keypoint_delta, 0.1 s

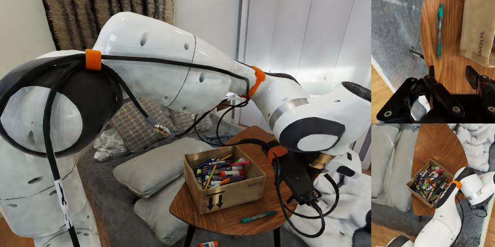R 271 446 431, -11 96 26, -28 -28 92, 50. Camera 566, -1 45 89, 100 3 0

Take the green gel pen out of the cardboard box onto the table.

R506490497492498497497504490
